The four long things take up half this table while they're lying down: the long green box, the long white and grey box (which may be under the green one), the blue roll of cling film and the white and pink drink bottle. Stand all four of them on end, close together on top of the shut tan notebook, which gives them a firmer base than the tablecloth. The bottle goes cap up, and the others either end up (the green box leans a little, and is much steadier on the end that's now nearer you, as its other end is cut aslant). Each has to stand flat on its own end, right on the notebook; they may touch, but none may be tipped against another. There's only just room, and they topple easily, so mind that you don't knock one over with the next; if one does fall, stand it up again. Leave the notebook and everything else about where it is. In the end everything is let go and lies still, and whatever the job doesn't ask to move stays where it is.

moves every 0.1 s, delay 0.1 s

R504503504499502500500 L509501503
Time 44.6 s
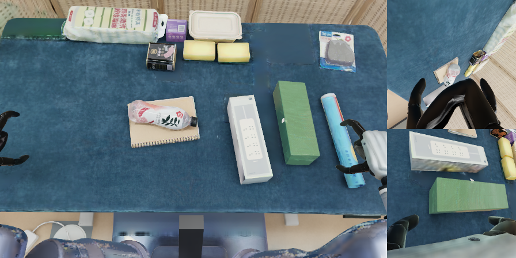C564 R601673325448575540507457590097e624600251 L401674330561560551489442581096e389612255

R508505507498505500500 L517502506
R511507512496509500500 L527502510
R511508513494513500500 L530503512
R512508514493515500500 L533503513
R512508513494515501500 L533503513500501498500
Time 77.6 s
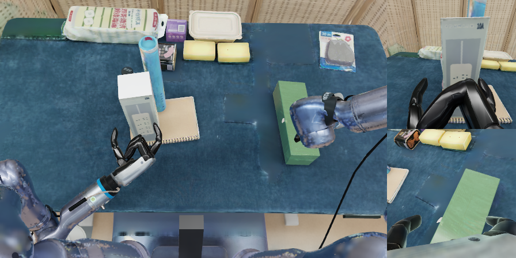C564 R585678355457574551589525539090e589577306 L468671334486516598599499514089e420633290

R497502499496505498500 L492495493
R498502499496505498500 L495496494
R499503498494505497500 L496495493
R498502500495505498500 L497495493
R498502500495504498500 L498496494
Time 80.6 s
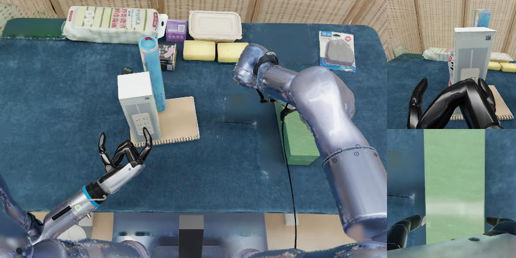C564 R584694354485596526599515500090e558604313 L465667330486517598599500514089e413630288

R502509501
R502507500
R502504501500499499461
R502502501500499499461
R502501501501500500478
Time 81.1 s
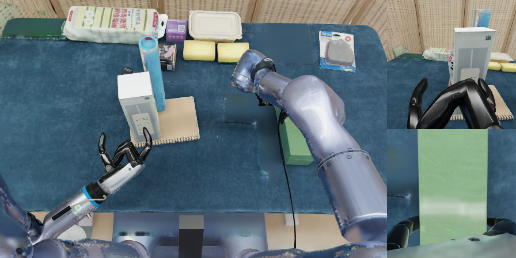C564 R584696354486596525599515501081e557607312 L465667330486517598599500514089e413630288

R502501501501500500478
R502496501500500500478
R501492501
R500486501501499500490
R498482501502499501490
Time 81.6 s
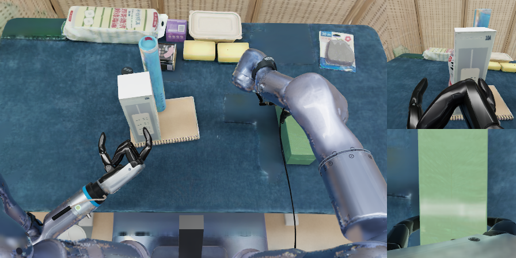C564 R583694354485595526599515501081e560603313 L465667330486517598599500514089e413630288

R493478502505497504490
R488477503508496506490
R484478502510493509490
R481479503512491510490
R478479502512491510490
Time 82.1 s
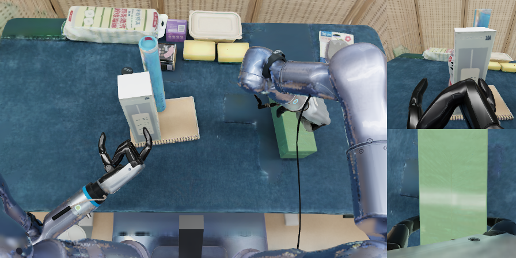C564 R576685354471588538596526512081e570588313 L465667330486517598599500514089e413630288

R476479503513491510490
R473480503513490511490
R472481502513490510490
R471482502513490510490
R470484502512490510490
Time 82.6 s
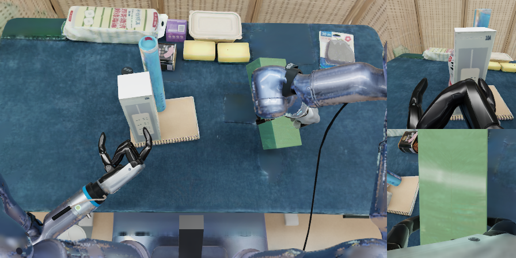C564 R562676355449570550586538534081e579579311 L465667330486517598599500514089e413630288

R469486502513490509490
R468487502513490509490
R468490501513489509490e508512500
R469492500513489509490e508518501
R468494499513489510490
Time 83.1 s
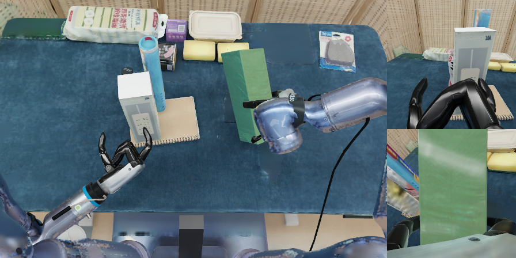C564 R546671356430548553571541557081e583581310 L465667330486517598599500514089e413630288

R468495500514489509490
R471498499514489509490
R471500499513488509490
R473502498513488509490
R474502499513489509490
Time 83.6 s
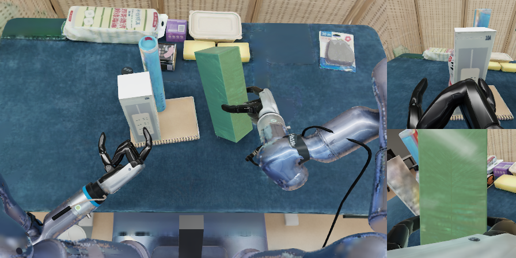C564 R530670356413521545549534580081e584596309 L465667330486517598599500514089e413630288

R476504499513489509490
R477505499513488509490
R479507498512488508490
R480507498512488508490
R482507498512487509490
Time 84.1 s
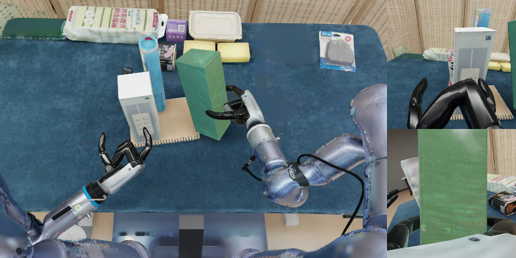C564 R519674356404498528527521594081e585611306 L465667330486517598599500514089e413630288

R484508497512487509490
R491506498508492504490
R492505498507492504490
R492503499508490507490
R493505498507491505490
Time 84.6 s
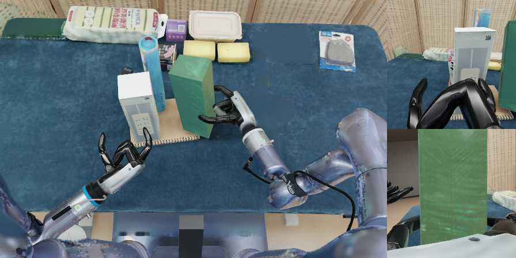C564 R515677356402485512511510599081e584620302 L465667330486517598599500514089e413630288

R494505498506492504490
R494503499507492505490
R494504498507491505490
R494504497506492504490
R494505498506492504490
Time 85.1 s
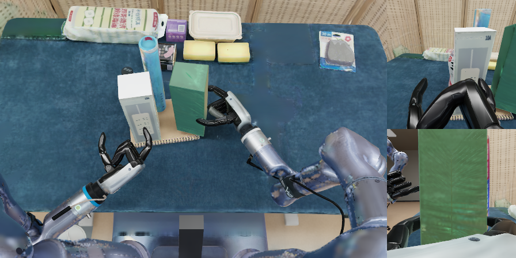C564 R512680355403476495495499600081e580629298 L465667330486517598599500514089e413630288

R496503499504494503490
R497502498502498500490
hold
R501498500
R502497501
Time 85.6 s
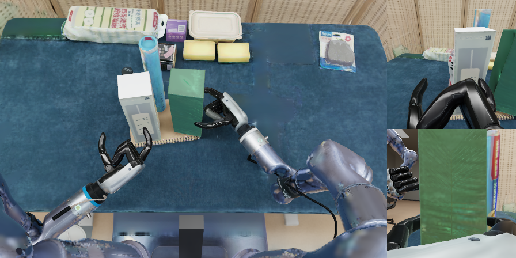C564 R511681355403476491491496600081e577633296 L465667330486517598599500514089e413630288

R501497501
R501497501
hold
hold
hold
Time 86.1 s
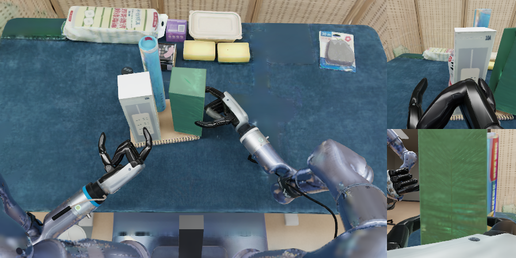C564 R511680355403475491492496600081e576634295 L465667330486517598599500514089e413630288

hold
R492502501500500501490
R485504502
R484508501500499501490
R489511501
R494511499
R496511497
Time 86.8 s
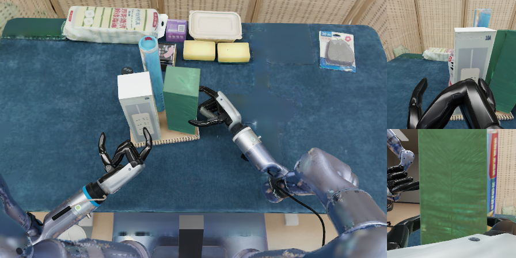C564 R506683356404473491492495600081e571638292 L465667330486517598599500514089e413630288

R498508498
R498507498
R498505498499500500520
R498505498499500500520
R499505498499499499514
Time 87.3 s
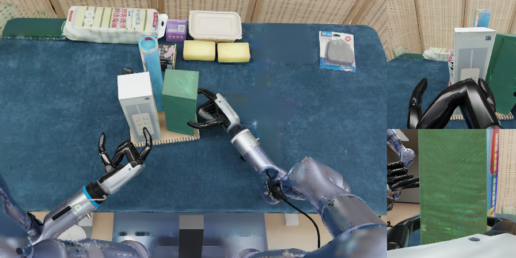C564 R506685356404472492493495600089e569641289 L465667330486517598599500514090e413630288

R499505498499499499505
R506505499
R512505499
R520500501
R525496502
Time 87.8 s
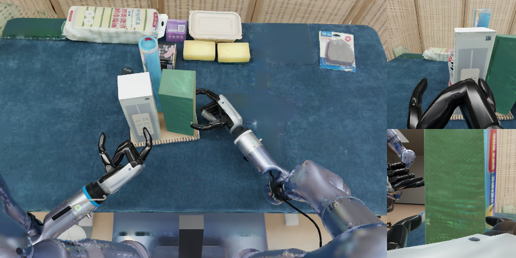C564 R510685356404472491492496600089e572640289 L465667330486517598599500514090e413630288

R529489503
R529484501
R526482502e531479510
R522484502e526482506
R512493501
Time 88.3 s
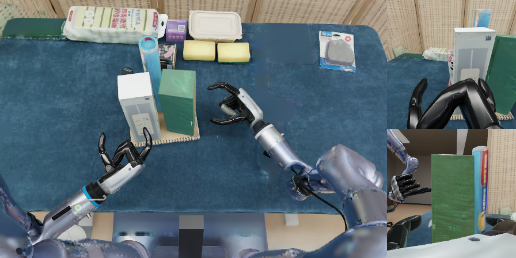C564 R524677358404473491492496600089e582633293 L465667330486517598599500514090e413630288

R504499501
R499502499
R499502499
R499502499
R499502499
R500502499
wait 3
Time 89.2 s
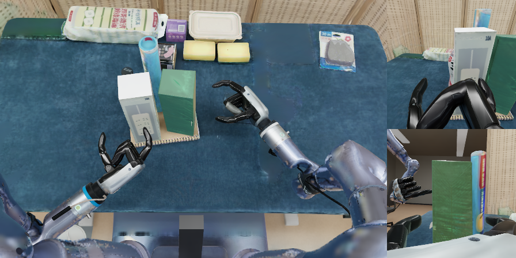C564 R525677358404473491492496600090e585632294 L465667330486517598599500514090e413630288

hold
hold
hold
hold
hold
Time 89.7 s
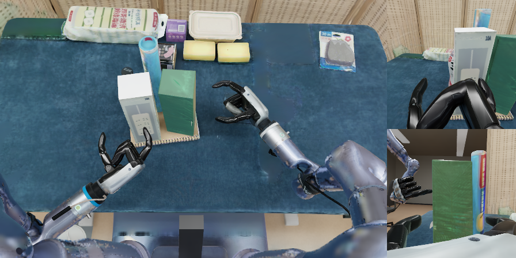C564 R525677357404473491492496600090e585632294 L465667330486517598599500514090e413630288

hold
hold
hold
hold
hold
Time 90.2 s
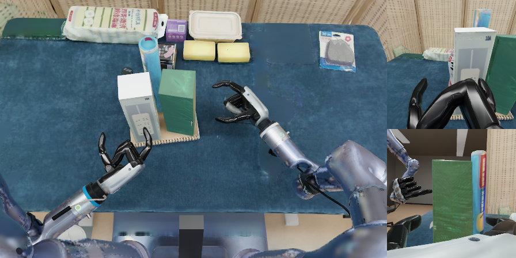C564 R525677357404473491492496600090e585632294 L465667330486517598599500514090e413630288

done
